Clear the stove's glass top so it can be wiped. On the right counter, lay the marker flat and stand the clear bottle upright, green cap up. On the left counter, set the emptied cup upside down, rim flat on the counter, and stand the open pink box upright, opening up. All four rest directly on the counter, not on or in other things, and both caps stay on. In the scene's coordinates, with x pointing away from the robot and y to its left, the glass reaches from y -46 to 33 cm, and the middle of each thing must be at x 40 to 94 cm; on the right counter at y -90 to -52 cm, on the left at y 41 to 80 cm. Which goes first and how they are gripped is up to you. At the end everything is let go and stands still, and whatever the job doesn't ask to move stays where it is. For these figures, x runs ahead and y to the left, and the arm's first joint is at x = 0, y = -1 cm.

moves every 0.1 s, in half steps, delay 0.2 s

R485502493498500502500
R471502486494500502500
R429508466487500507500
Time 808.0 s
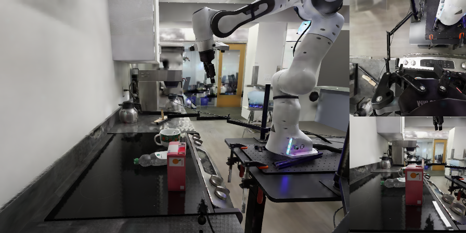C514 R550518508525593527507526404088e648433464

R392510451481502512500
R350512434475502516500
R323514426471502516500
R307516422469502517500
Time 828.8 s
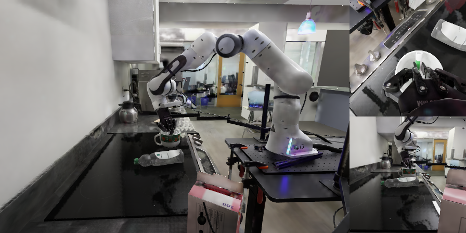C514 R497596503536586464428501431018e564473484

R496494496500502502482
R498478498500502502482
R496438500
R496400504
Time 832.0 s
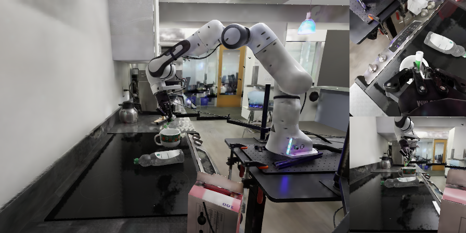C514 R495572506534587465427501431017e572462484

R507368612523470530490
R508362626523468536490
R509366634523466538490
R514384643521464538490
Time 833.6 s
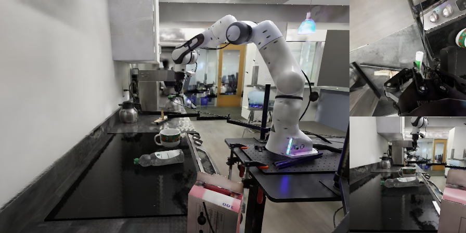C514 R506554595492600503467500405017e586459503

R493646631504492520490
R493650629506494520490
R493654629506496520490
R490650617506496520490
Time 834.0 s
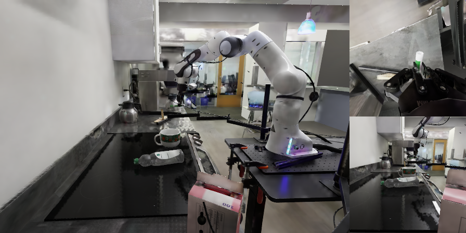C514 R509573611487599504469500405017e583472514

R485646610508498519490
R479628584507498517490
R475612560507498515490
R471580540505496514490
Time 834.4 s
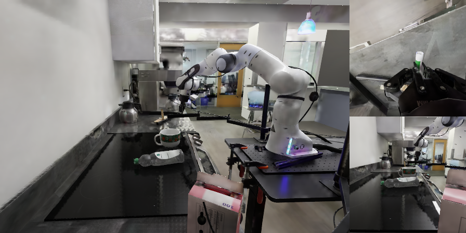C514 R513599626483598504469499405017e583494525

R472552528505496514490
R474524524505498512490
R480506522505498512490
R485502517503498510490
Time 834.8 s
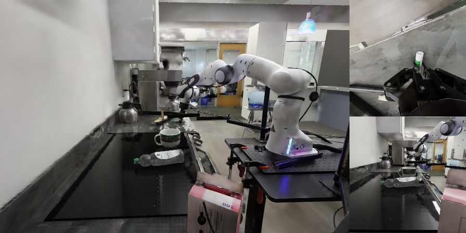C514 R511610629482598505470499405018e583507529

R489502513503498510490
R491502511503500508490
R493500511501500508490
R493500511503498508490
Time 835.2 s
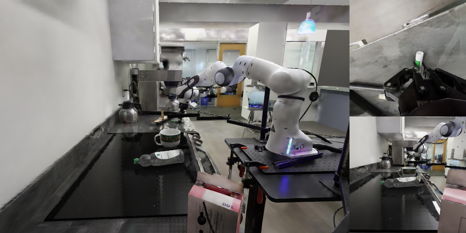C514 R510610630480598506470500405018e584509529

R495500508502498506490
R497502506
hold
hold
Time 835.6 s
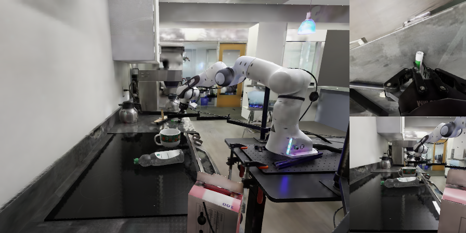C514 R510610631477597507471500404017e584510530

hold
hold
hold
hold
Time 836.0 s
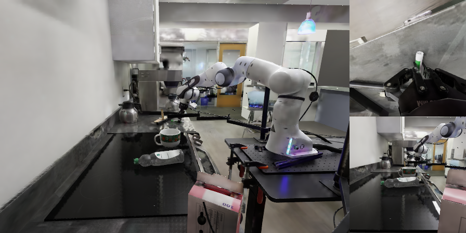C514 R509610631477597507471500404017e584510530

R500500498500500500522
R500500498500500500522
R500500498500500500522
R502500498500500500514
R504484498500500500505
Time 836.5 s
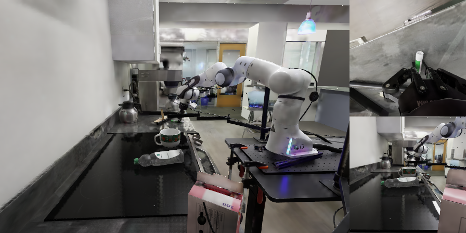C514 R509610631477597507471500404035e584510530

R506470496
R513436491
R521404486
R515372461496496498500
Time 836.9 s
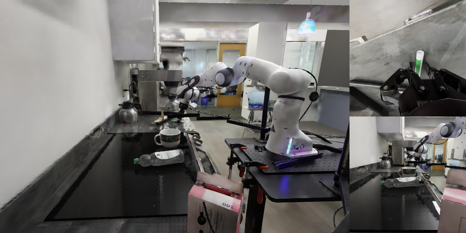C514 R509609632476597508471501404040e584509529

R511354433496494498500
R500340398494490497500
R493334372494488497500
R492336352494486497500
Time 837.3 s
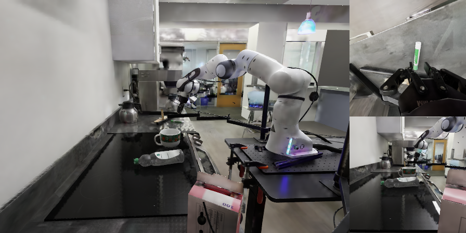C514 R506590630474596509473502404040e584494526

R495340342494484495500
R500348335493484493500
R502356335493484491500
R502366331493484487500
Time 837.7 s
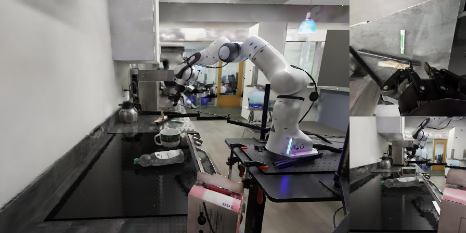C514 R498566614471596507480502402040e585473516

R500374329493486487500
R493390322495486482500
R489404318496488480500
R487436312496488476500
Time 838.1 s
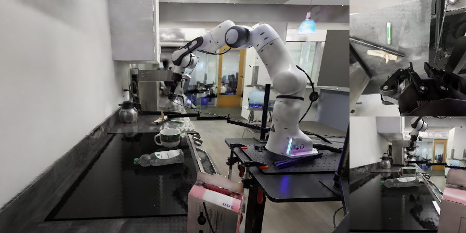C514 R492548595473596504490501401040e588459505

R482462311498488474500
R485504313498488472500
R485536321500488470500
R490570332501488468500
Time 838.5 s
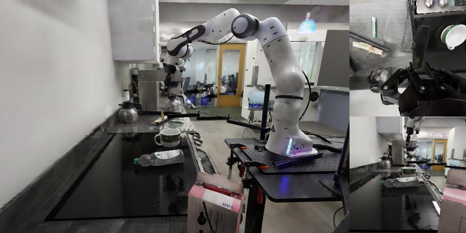C514 R482537563481598500501500400040e588451493

R493590344503488468500
R494608358503490468500
R495620368505490467500
R496630378506488469500
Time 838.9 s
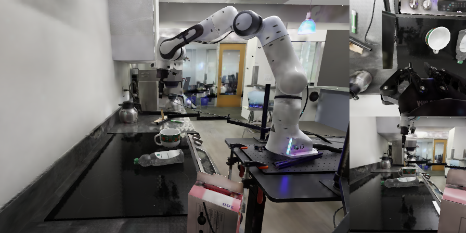C514 R475548536494600498510499401040e583452486

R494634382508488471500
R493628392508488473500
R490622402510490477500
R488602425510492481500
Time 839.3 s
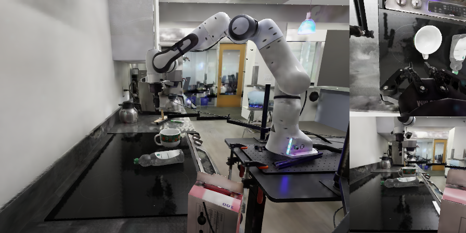C514 R473569515508600499519497402040e575458482

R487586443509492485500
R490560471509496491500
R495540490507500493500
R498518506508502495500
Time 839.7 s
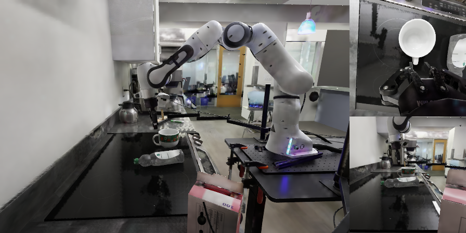C514 R471585501515599501526497403040e568465479

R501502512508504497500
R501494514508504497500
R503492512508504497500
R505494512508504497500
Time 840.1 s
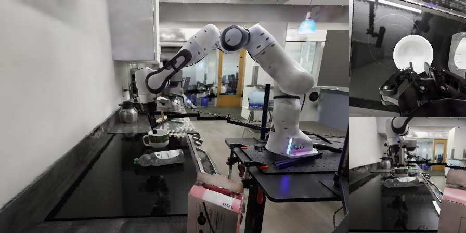C514 R471588500516599501526497404040e565468478

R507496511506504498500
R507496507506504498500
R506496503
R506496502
